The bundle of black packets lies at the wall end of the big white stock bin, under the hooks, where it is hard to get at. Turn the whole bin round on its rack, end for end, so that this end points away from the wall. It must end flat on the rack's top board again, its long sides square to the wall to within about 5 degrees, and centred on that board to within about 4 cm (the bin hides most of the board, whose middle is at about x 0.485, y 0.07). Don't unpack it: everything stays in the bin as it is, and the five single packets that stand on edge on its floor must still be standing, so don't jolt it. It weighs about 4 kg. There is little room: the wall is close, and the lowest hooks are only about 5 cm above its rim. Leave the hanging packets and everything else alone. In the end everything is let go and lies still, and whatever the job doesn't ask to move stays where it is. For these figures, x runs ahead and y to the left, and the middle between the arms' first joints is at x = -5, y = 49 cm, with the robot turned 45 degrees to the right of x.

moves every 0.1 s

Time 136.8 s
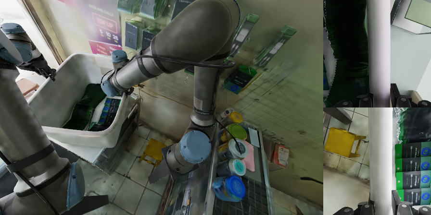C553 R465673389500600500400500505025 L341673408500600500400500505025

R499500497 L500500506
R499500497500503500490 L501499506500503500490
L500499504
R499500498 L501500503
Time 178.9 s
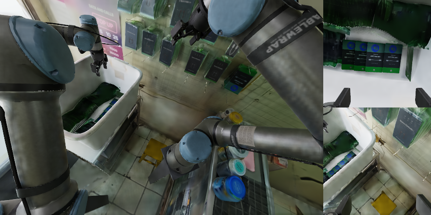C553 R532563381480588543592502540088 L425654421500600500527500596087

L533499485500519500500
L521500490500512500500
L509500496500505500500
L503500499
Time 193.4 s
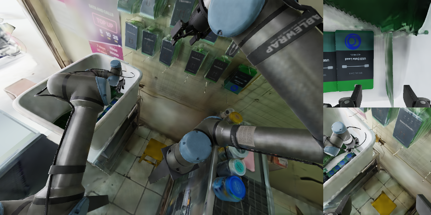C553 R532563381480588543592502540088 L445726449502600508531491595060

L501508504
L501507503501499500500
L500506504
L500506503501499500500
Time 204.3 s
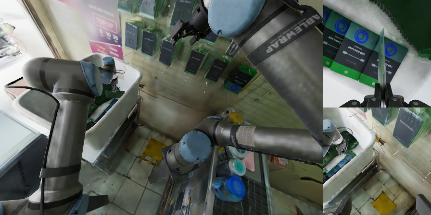C553 R532563381480588543592502540087 L434715433500600500483500599009

L489498489500485500492
L489499489500485500492
L488499489500485500492
L488499489500485500492
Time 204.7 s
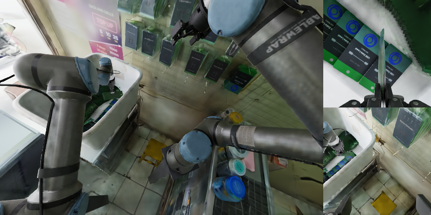C553 R532563381480588543592502540087 L430714429500600500465500594009

L488499489500485500492
L488500489500485500492
L488500489500485500492
L488500490500485500492
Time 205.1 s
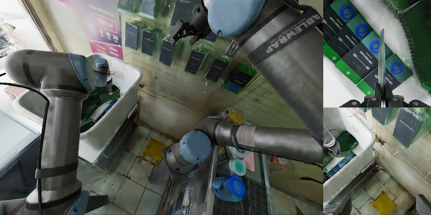C553 R532563381480588543592502540087 L426714425499600500448500585009

L488500490500485500492
L487501490500485500492
L487501490501485500492
L488501491501486500492
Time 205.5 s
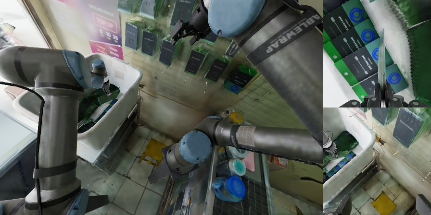C553 R532563381480588543592502540087 L421715421499600500433500574009

L492501494500491500492
L492501495500492499492
L492501494500491499492
L491501494500489500492
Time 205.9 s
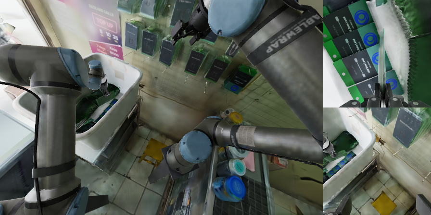C553 R532563381480588543592502540087 L418715419500600500424500565009

L493501495500491500492
L493501496500493500492
L493501495500493500492
L494501496500493500492
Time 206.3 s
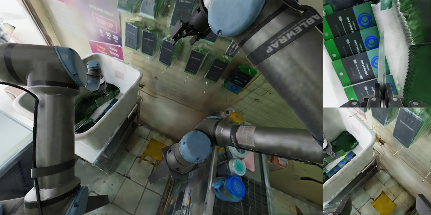C553 R532563381480588543592502540087 L416715418500600500418500558009

L494502496500494500492
L495501497500495500492
L496501497500495500492
L496501498500495500492
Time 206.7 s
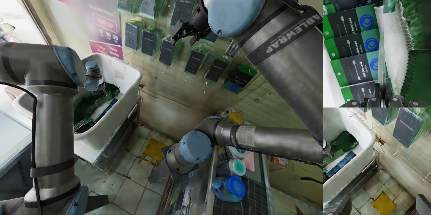C553 R532563381480588543592502540087 L414715416500600500415500552009

L495501498500496500492
L496501498500496500492
L497501497500496500492
L497501498500497500492
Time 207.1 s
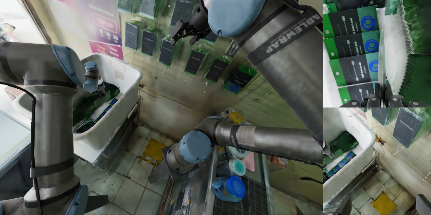C553 R532563381480588543592502540087 L413716416500600500412500548009

L497500499
L497500499500498500492
L498501498
L497501498500497500492
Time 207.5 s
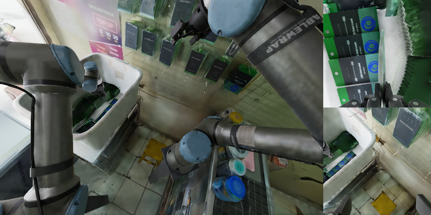C553 R532563381480588543592502540087 L412716415500600500411500546009

L497501499500497500492
L497501499500496500492
L498501498
L497501498500497500492
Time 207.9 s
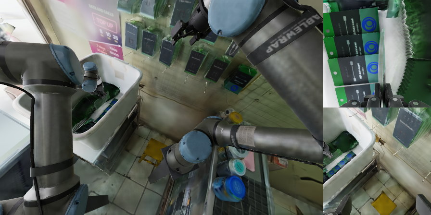C553 R532563381480588543592502540087 L412716415500600500410500543009

L497500498
L497500499500497500492
hold
hold
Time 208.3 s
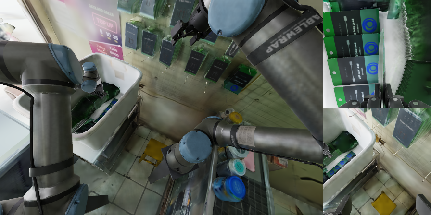C553 R532563381480588543592502540087 L411716414500600500409500540009

hold
hold
L495504498
L490507496
L491507496
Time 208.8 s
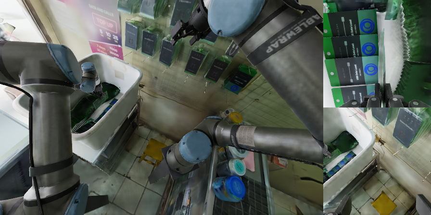C553 R532563381480588543592502540087 L409717414500600501408499540009

L493511496
L493513496
L490516495
L490515495
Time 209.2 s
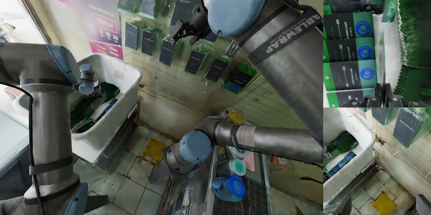C553 R532563381480588543592502540087 L406720413500600501408499540009

L494512496
L495513496
L496515496
L494518496
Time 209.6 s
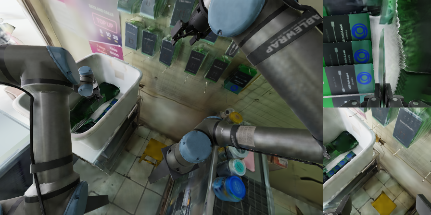C553 R532563381480588543592502540087 L403724412500600500408499540009

L494518496
L496512498
L497513498
L498515498
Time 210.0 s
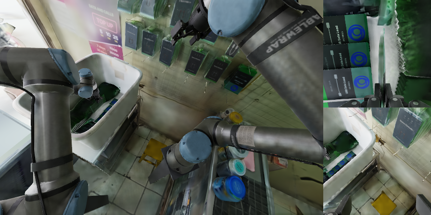C553 R532563381480588543592502540087 L402728412500600501408499540009

L497518497
L498518496
L499519496
L499517496
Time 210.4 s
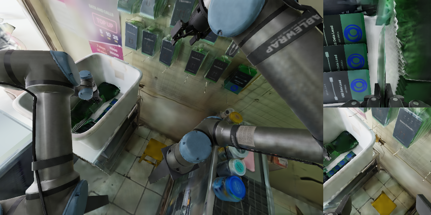C553 R532563381480588543592502540087 L401732411499600501408499540009

L500517497
L499519498
L500500500500500500490
L500500500500500500491
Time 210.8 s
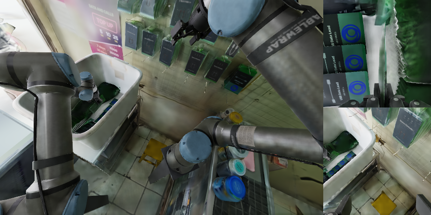C553 R532563381480588543592502540087 L400734411499600501408499540010

L502486497500500500490
L502491498500500500491
L501497500500500500491
L501500500500500500491
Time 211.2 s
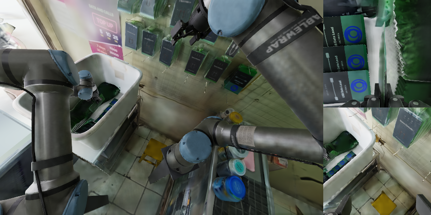C553 R532563381480588543592502540087 L400731411499600501408499540009

hold
L501494502499500500491
L501489504
L501488505498500500491
L501490509
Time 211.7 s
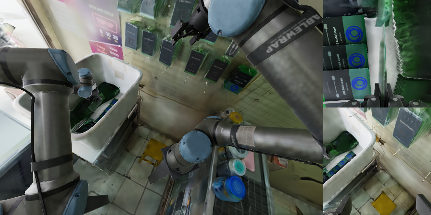C553 R532563381480588543592502540087 L401728412499600500408500540009

L501492512498500501491
L501491515498500501491
L501492514497500501491
L501495511
